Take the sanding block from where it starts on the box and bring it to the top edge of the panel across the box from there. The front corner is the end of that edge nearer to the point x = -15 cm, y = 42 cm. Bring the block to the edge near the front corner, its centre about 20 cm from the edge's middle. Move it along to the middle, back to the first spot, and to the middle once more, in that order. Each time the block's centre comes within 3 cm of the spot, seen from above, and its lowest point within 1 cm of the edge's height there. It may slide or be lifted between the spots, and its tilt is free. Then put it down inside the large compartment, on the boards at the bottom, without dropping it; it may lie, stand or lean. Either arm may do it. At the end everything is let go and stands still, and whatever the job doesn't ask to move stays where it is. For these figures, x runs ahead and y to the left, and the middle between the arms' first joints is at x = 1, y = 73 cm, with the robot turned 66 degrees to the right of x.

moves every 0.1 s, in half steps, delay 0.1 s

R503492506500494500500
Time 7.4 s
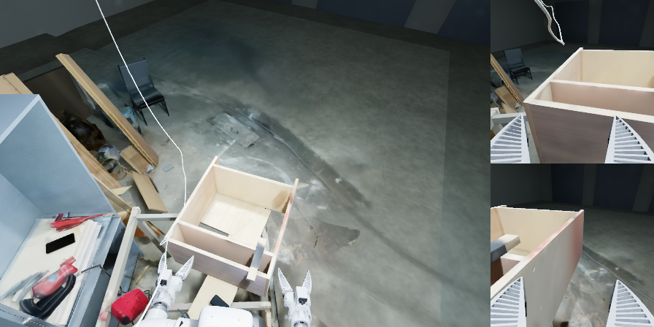C548 R564789351509537593600501490119e518735199 L432787367506537593600503493118e418733206

R503486512500490500500
R505466528504480500495e571562504
R507454540504472500495e599590519
R503446548504464498494
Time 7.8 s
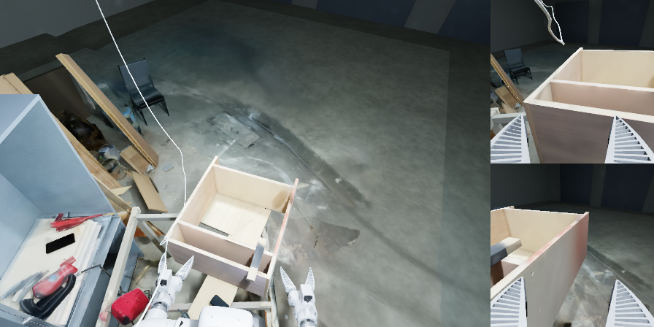C548 R567785355497537593600501503114e529745202 L432787367506537593600503493118e418733206

R504440552506464499500
R499434561508464499500
R495432565506464499500
R475442561506478497495
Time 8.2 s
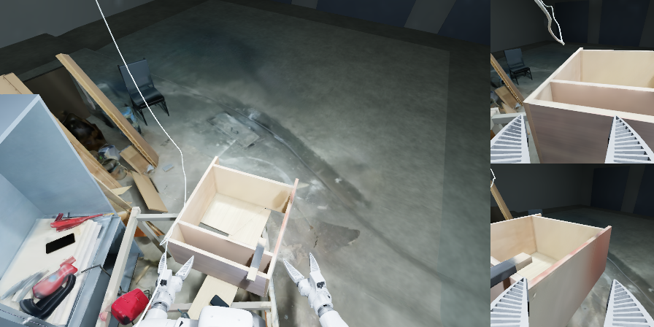C548 R567774365474534590596501527112e550764215 L432787367506537593600503493118e418733206

R456454555504494496495
R452466540
R451482526502508498500e495508513
R445498516502520498500e466496486
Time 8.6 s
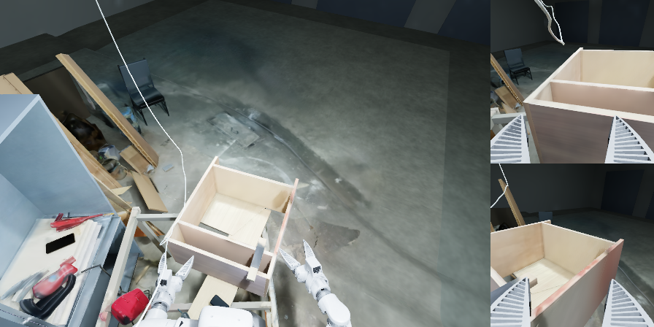C548 R560768373474534590596499528107e559771225 L432787367506537593600503493118e418733206

R448508504498522498495
R461512496498522500495
R470510497498518500494
R471510495498516500500e488488481
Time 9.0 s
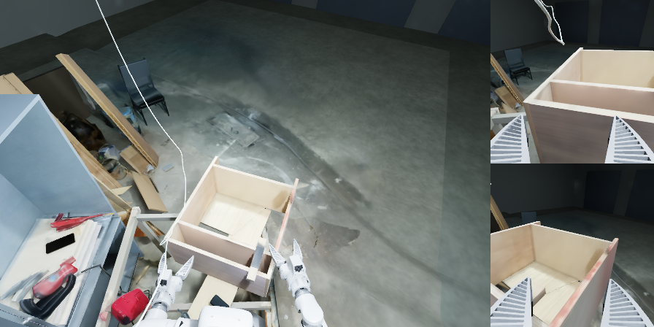C548 R550769375487534593599499514101e552770222 L432787367506537593600503493118e418733206

R475510497498516498500
R475510497498514498500
R475510497500514498495
R472508499500516498495e484504504
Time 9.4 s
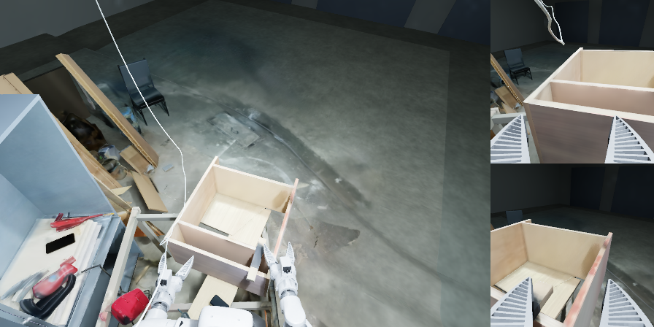C548 R545771374498535594600499503098e550768219 L432787367506537593600503493118e418733206

R470510501500518498495e476512515
R472510503498520498500
R470510503498522498495
R468508504500522500500
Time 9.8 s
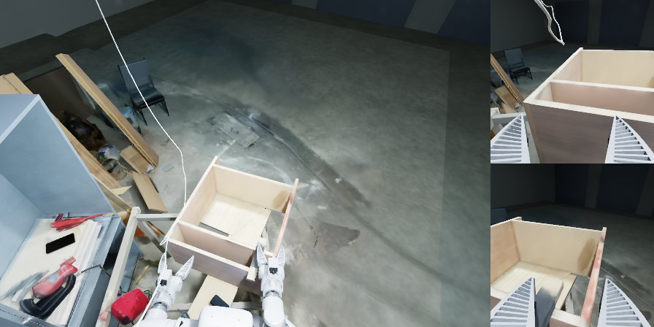C548 R537774373512537592599498488091e545770221 L432787367506537593600503493118e418733206

R480504504502514500500
R484504504502512500500
R482504502500514500500
R478506502500514500500e434488500
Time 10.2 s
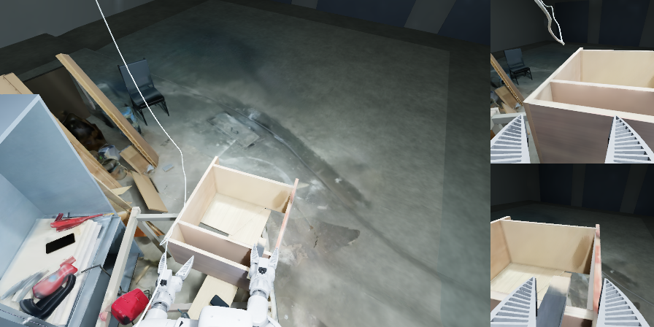C548 R533776372520537591598498479089e540771224 L432787367506537593600503493118e418733206

R484502504500512500500e435480491
R482510500498508502500
R490506499498506502500
R492504499500506502495e465482490
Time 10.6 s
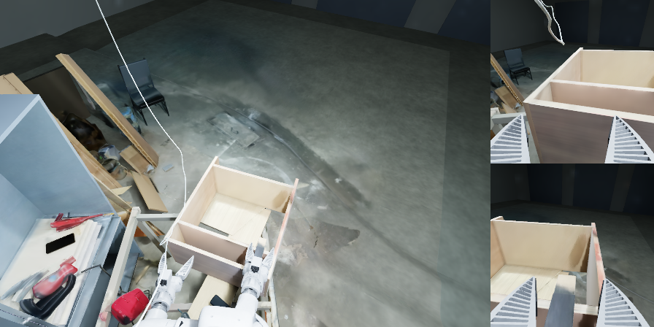C548 R529777373527537589596498472089e529768223 L432787367506537593600503493118e418733206

R492502501500506500495e460476486
R486510498498506502500
R492506499e492500503 Le500500500
R496504498
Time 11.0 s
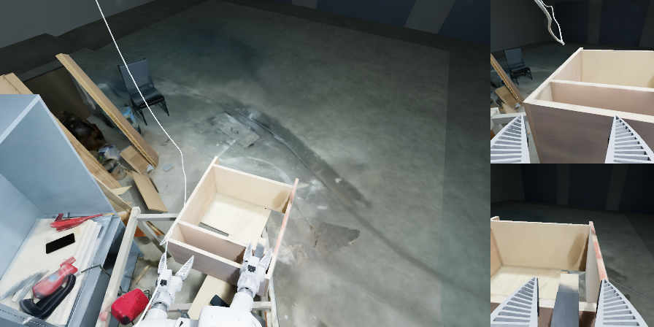C548 R528777373530537588595498468084e524766222 L432787367506537593600503493118e418733206

R492502501500502500500
R492502501
R496498500
hold
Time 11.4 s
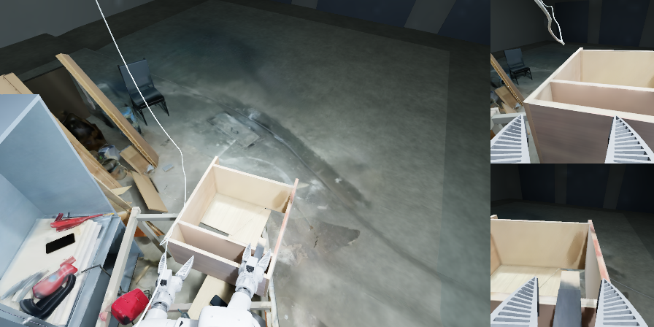C548 R527778372531538587594498467084e524766223 L432787367506537593600503493118e418733206

hold
R500508496
R497518490
R494530485500500498492
R494532483498500500492
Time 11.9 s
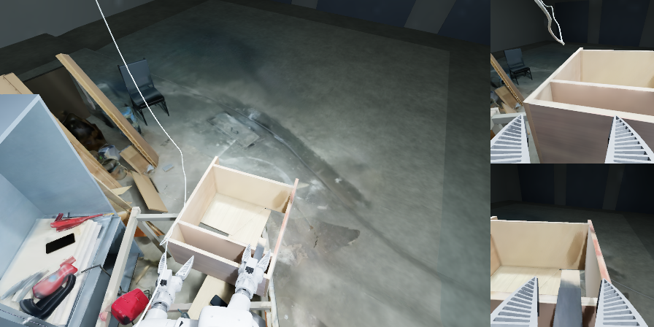C548 R527779372531537588594499467082e525765221 L432787367506537593600503493118e418733206

R496530484498500500494e501482476
R498524486e500484480
R497520488
R499516492498500500493
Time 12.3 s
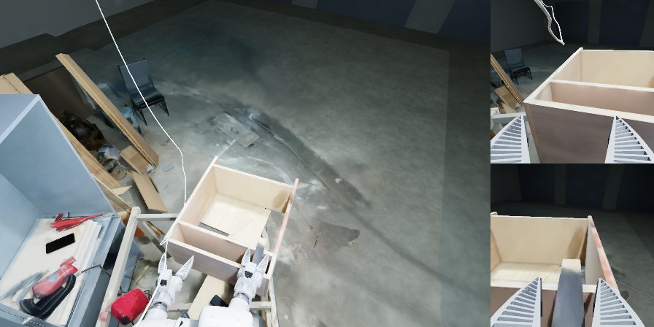C548 R525784369531537588594499467075e526763217 L432787367506537593600503493118e418733206

R499514492498500500493
R499514492
R497516492
R499516492
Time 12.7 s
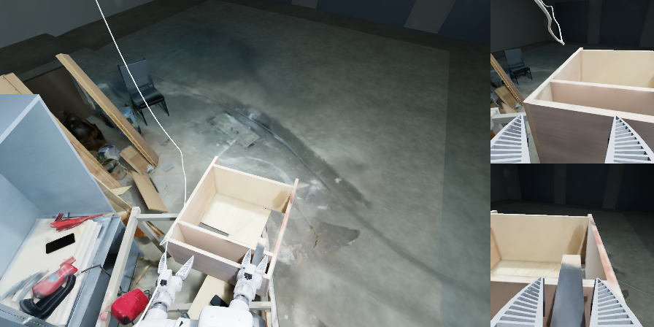C548 R525786368531537587594499467067e527762216 L432787367506537593600503493118e418733206

R499512494e495490491
R500508496500500498492e493490493
R500504496500502500492
R500504498500502500484
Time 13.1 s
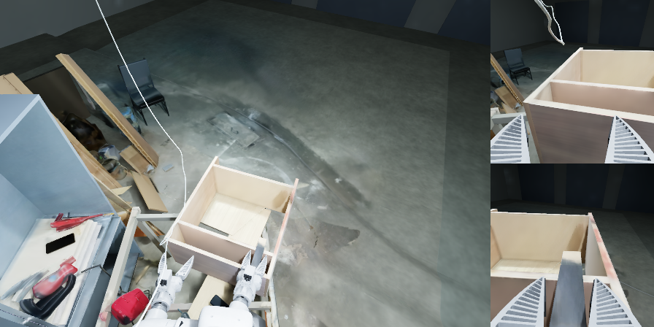C548 R525787367531537587594498467062e527761215 L432787367506537593600503493118e418733206

R502502498500500500484
R502502498500500500484
R502502500500500500484
R500502500500500500484
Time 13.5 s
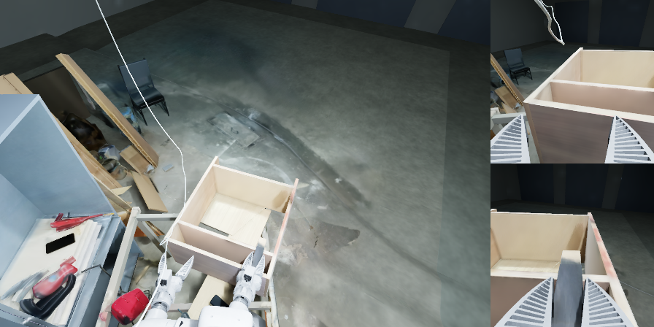C548 R525787367532537587594498466041e526761215 L432787367506537593600503493118e418733206

R500502500500500500484
R500500500500500500492
R500500500500500500492
R500502500498500500492
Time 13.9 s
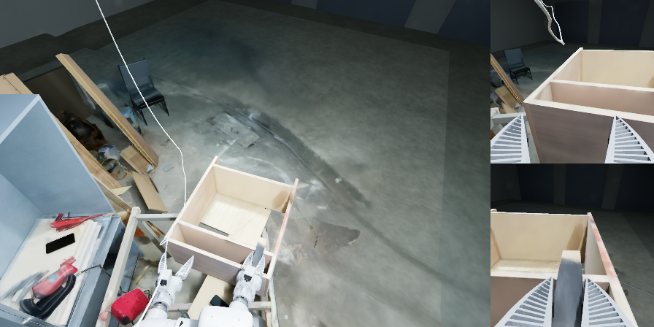C548 R525787367532537587594499466040e526761215 L432787367506537593600503493118e418733206

hold
hold
hold
hold
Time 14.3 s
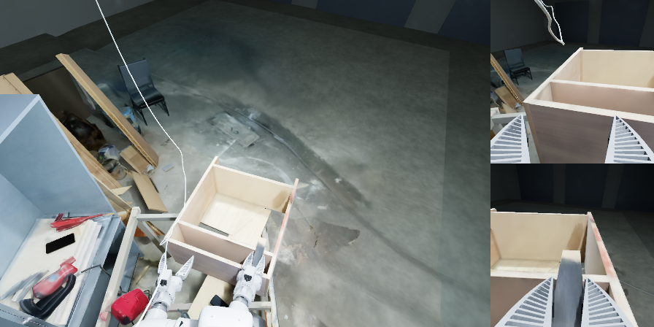C548 R525787367532537587594499466040e526761215 L432787367506537593600503493118e418733206

R502490502502496498490
R502478504502494498490
R517456522506486497490e516506498
R525438541510478497490e527518509
R536454552508480497490
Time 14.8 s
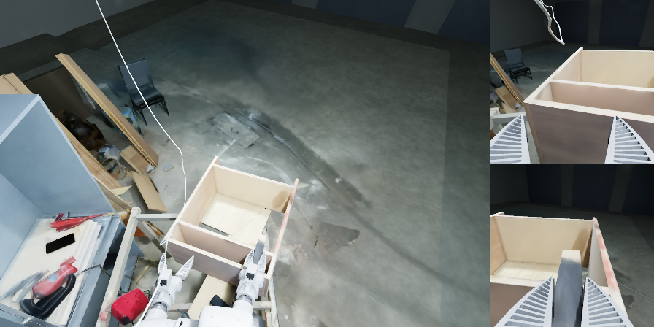C548 R527782370525535590596498474040e528762215 L432787367506537593600503493118e418733206

R533476561506484499490
R530486565506486501490
R530486567506486501490
R530486569506486499490
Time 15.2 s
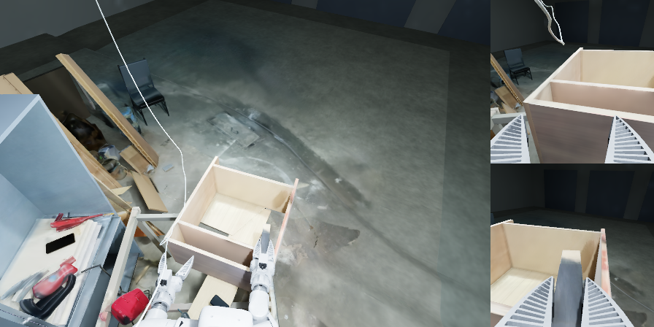C548 R534779382515532594599498485040e532769223 L432787367506537593600503493118e418733206

R530484569506486499490
R528488569506486501490
R528488569504486502490
R526488570504488500490
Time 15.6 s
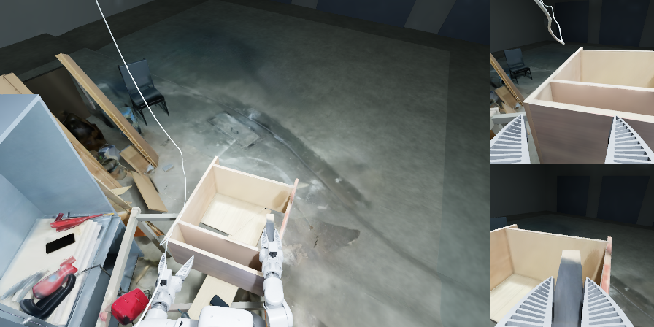C548 R542778397505529596600498496040e536777238 L432787367506537593600503493118e418733206

R526486571504490500490
R524490572502490500490
R524490572502490500490
R524488572502490500490
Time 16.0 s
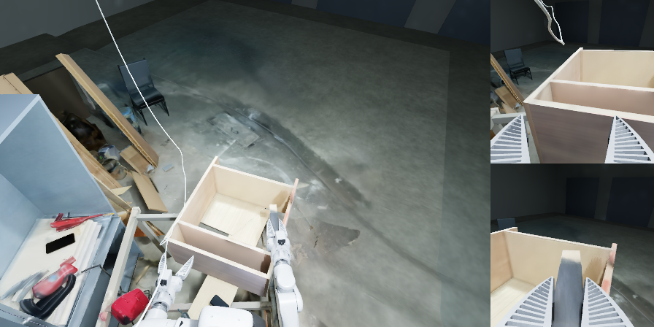C548 R547778409499528596600498502040e541782252 L432787367506537593600503493118e418733206

R526490573500490500490
R524490574500492500490
R524488574500494500490e520500584
R523490574500494500490
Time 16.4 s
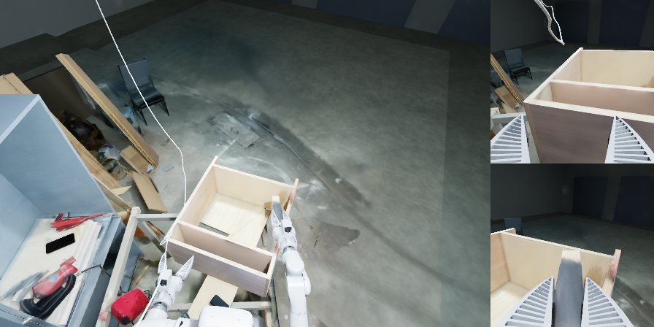C548 R552778422493529595600499508040e547783268 L432787367506537593600503493118e418733206

R526490573498496500490
R527490575498496498490
R523488576498496498490
R525490576498498498490
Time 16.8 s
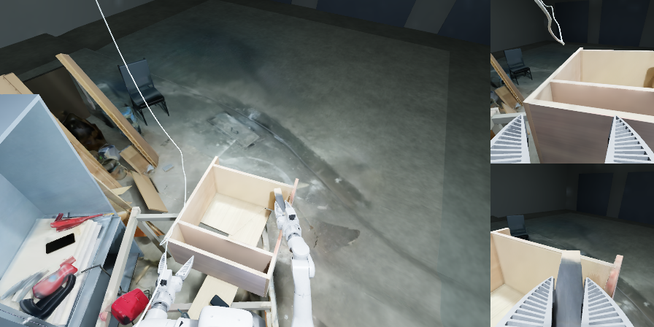C548 R558779438490532594599498511040e551781285 L432787367506537593600503493118e418733206

R523490576496498500490
R519490576496498500490
R519488574496500498490
R517490575494500499490
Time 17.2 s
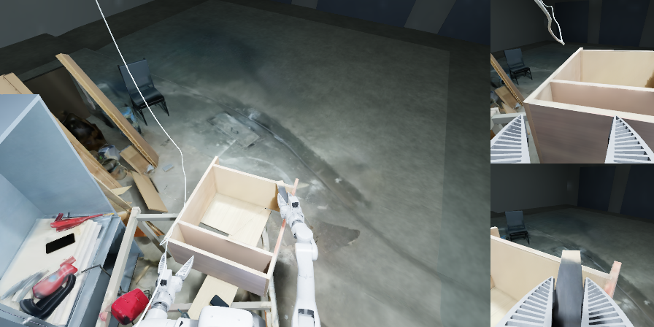C548 R562780450490536593599499511040e555777298 L432787367506537593600503493118e418733206

R519490576494500499490
R519490574494500499490
R512486549
R509488541
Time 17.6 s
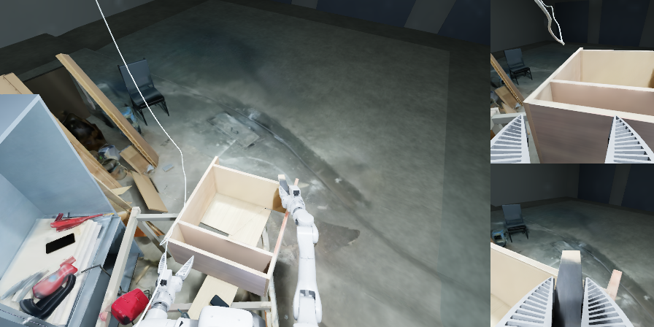C548 R566781463490541591599499511040e556770311 L432787367506537593600503493118e418733206

R505500542500500498490
R503502542
R500498536
R499496528500500498490
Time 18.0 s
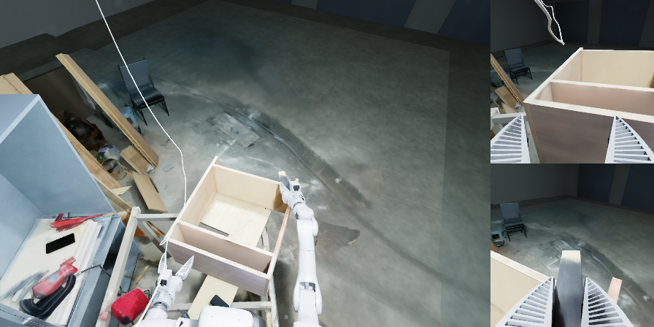C548 R567782470491541591599499511040e557766316 L432787367506537593600503493118e418733206

R499496522
R498494518
R498496516
R496496515
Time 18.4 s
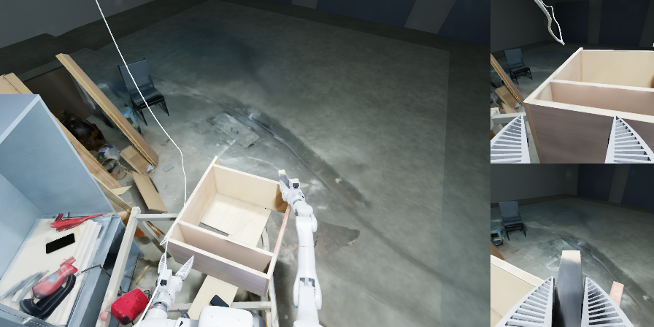C548 R567784474491542590599499511040e556764319 L432787367506537593600503493118e418733206

R496496515
R497496512
R497496512
R497494510
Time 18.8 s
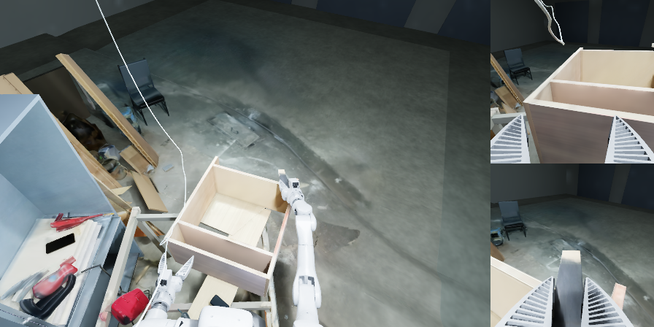C548 R567785476491542590599499511040e556763320 L432787367506537593600503493118e418733206

R497492508
R499490506
R498492504
R498492504
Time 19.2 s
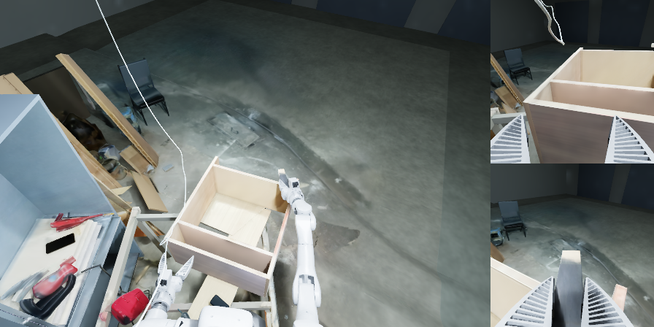C548 R567785476491542590599499511040e556763321 L432787367506537593600503493118e418733206

R498492502
R498494502
R498496502
R498496502
hold
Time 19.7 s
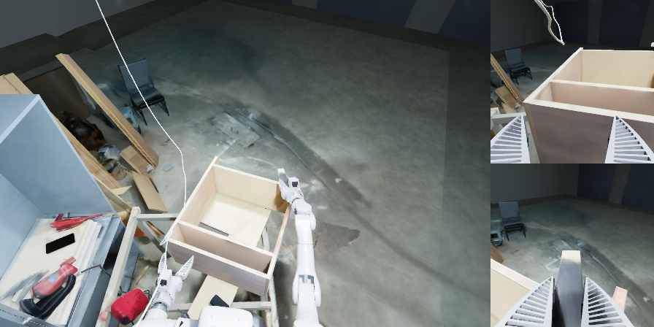C548 R567784477491542590599498511040e556763321 L432787367506537593600503493118e418733206

hold
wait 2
R500508500
R502516500
R486512504
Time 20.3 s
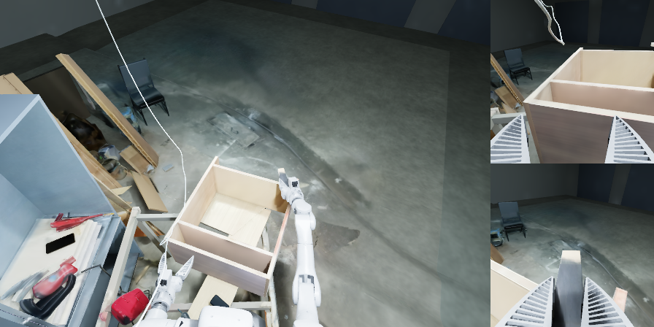C548 R567784477491541591599498511040e555762321 L432787367506537593600503493118e418733206

R473510507
R447504516
R436496523
R442494521
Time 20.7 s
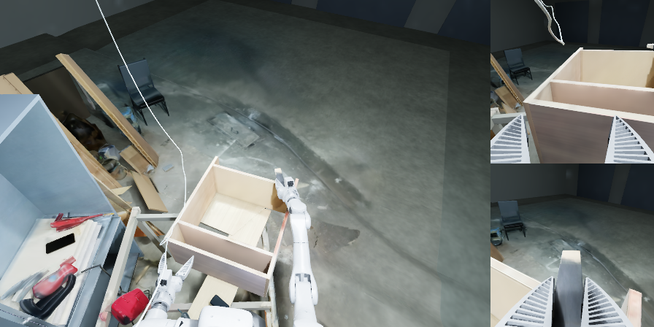C548 R560786479492542590599498510040e552762322 L432787367506537593600503493118e418733206

R444494522
R436498525
R427496526
R429498526
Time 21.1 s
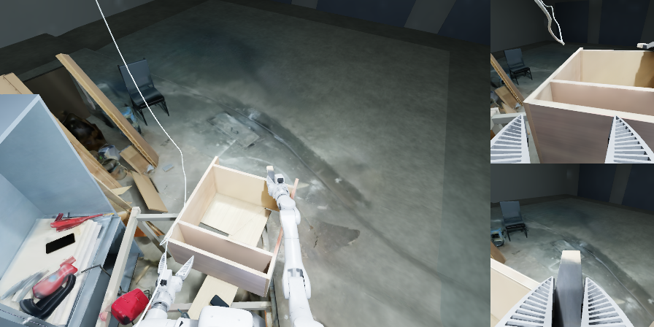C548 R547786484491542590599498510040e544758326 L432787367506537593600503493118e418733206

R429498526
R429500526
R427500526
R427500528
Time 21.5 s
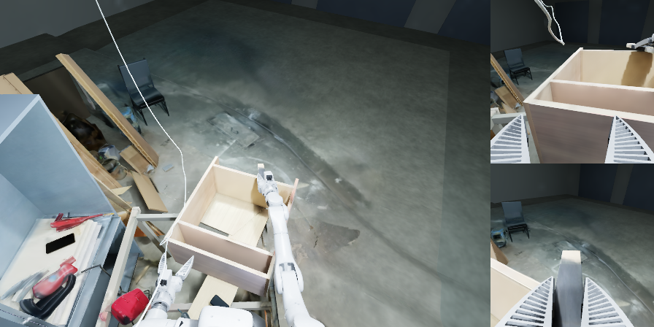C548 R535786489492542590599498510040e537754329 L432787367506537593600503493118e418733206

R432500526
R442500521
R450500518
R461500514
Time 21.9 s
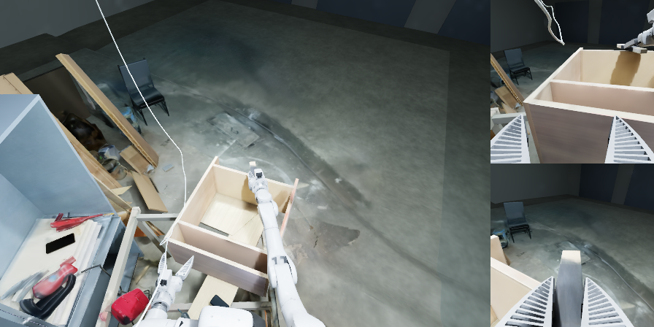C548 R522788494491542590599498510040e531747332 L432787367506537593600503493118e418733206

R473498511
R502496500
R525492491
R554498480e542542483
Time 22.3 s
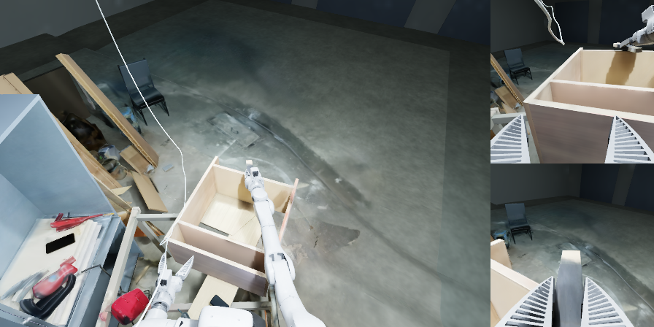C548 R520786495491541591599498511040e530745333 L432787367506537593600503493118e418733206

R571506472e552548480
R579508471
R573508470
R571508470
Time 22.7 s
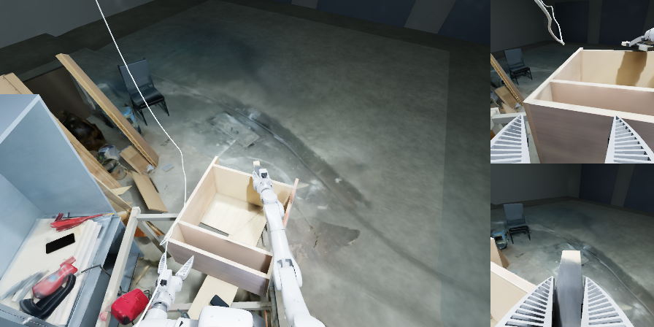C548 R532784490491541591599497511040e538752330 L432787367506537593600503493118e418733206

R575508469
R552510478
R554510476
R561508473
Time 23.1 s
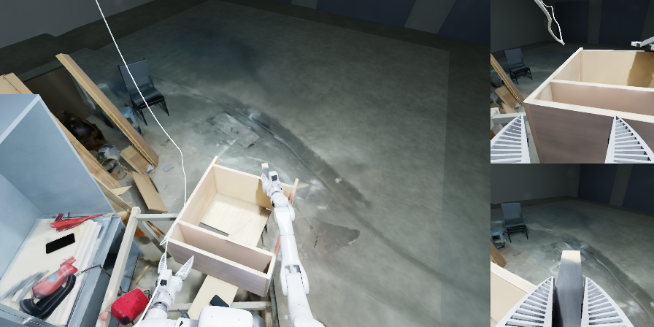C548 R544784486491541591599497511040e545757327 L432787367506537593600503493118e418733206

R577508469
R552510478
R550510476
R559510473
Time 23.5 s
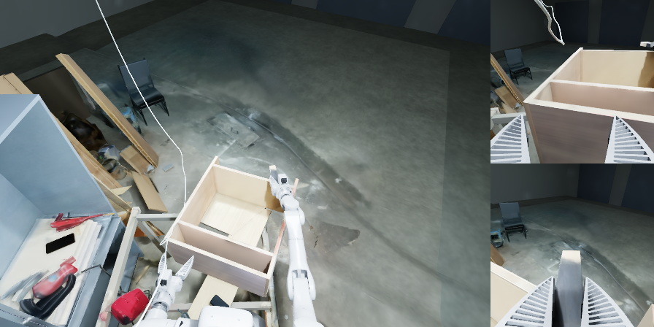C548 R555784482491541591599497511040e551760324 L432787367506537593600503493118e418733206

R569512472
R556512476
R546510477
R511508491
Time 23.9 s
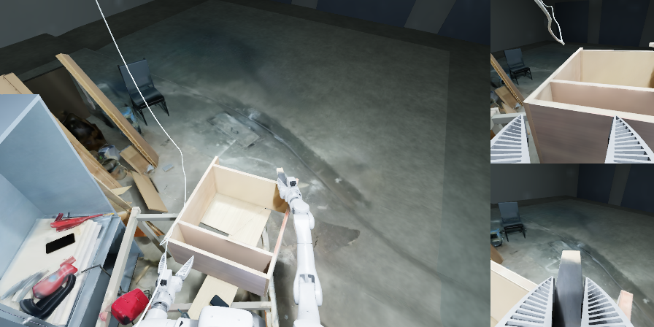C548 R567784477491541591599497511040e557762321 L432787367506537593600503493118e418733206

R478506504
R445506516
R432498524
R432496524
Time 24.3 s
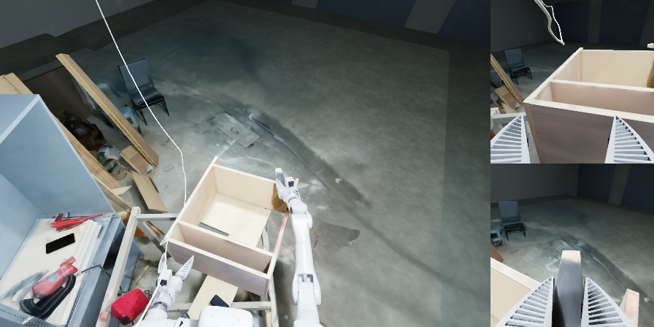C548 R560786480492542590599498510040e554762322 L432787367506537593600503493118e418733206

R432494526
R430496526
R425496527
R448496520
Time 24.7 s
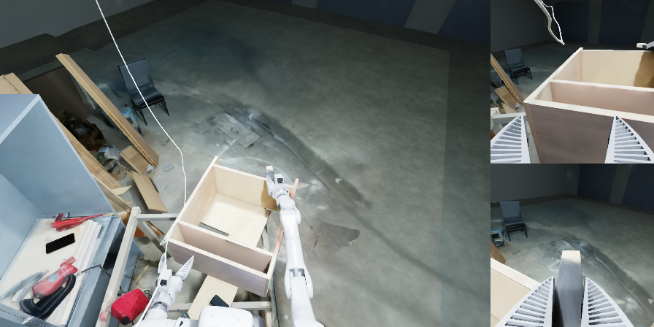C548 R548786484492542590599498510040e547759325 L432787367506537593600503493118e418733206

R450498520
R442502525
R425502527
R448496518
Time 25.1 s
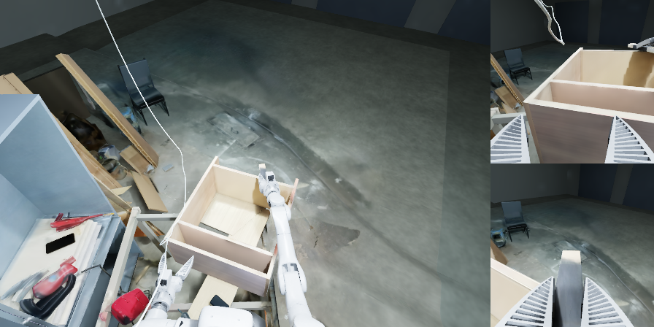C548 R537786488491542590599498510040e541755328 L432787367506537593600503493118e418733206

R448498518
R442504525
R430504524
R444498520
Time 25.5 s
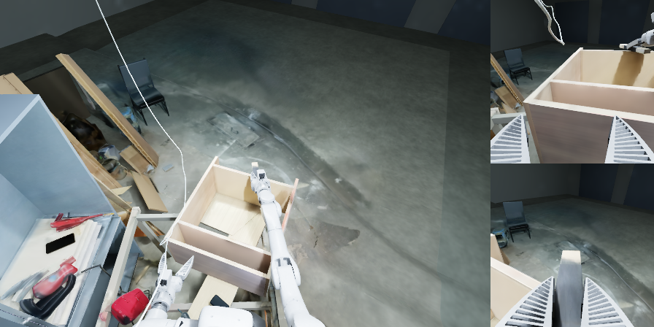C548 R525788493491542590599498510039e534749332 L432787367506537593600503493118e418733206

R454498517
R473498511
R488482499
R499468490
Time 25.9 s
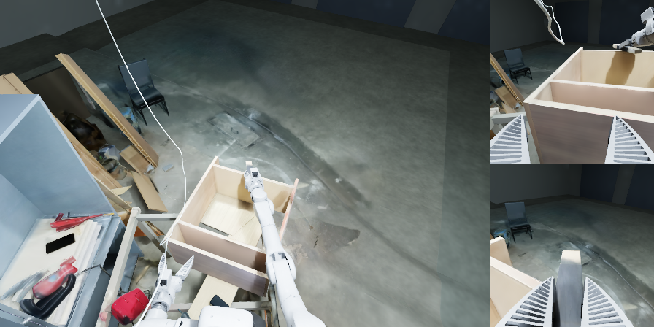C548 R519787495491542590599498511039e530745334 L432787367506537593600503493118e418733206

R502466484
R506472481
R505488487
R505502493
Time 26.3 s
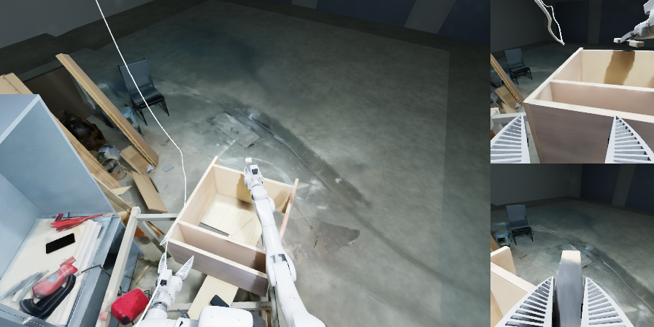C548 R518779493491541591599498511039e531747332 L432787367506537593600503493118e418733206

R506510495e512504501
R506508497
R508506499
hold
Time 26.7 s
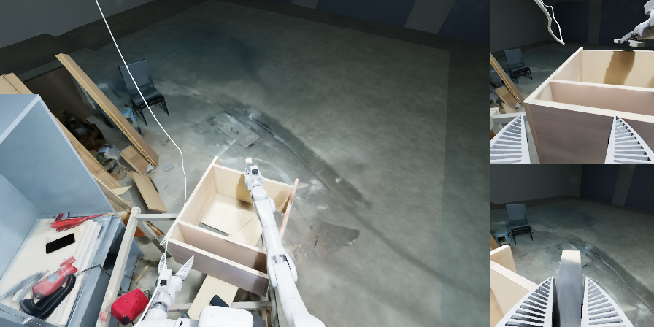C548 R519780492491542591599498511039e532748332 L432787367506537593600503493118e418733206

hold
hold
hold
hold
hold
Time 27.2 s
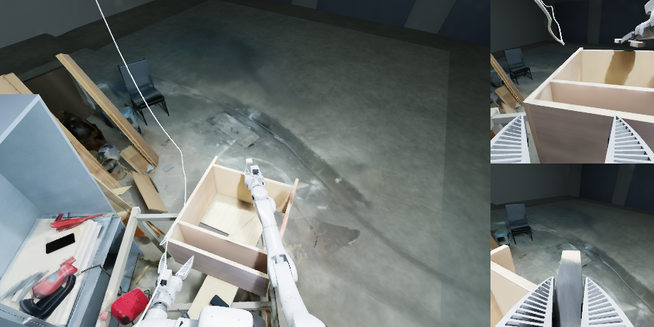C548 R519780492491542590599498511039e532748332 L432787367506537593600503493118e418733206

hold
hold
R492498487
R485498474
R472506451496496500490
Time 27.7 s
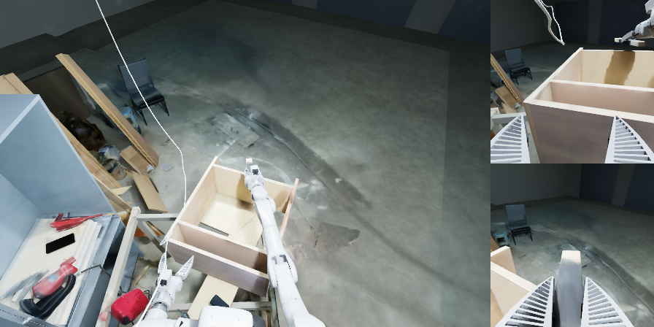C548 R518778491491541591599498511039e532749331 L432787367506537593600503493118e418733206

R463510436494496501490
R464510436
R466520433494496501490
R468530429490494499490e502536468
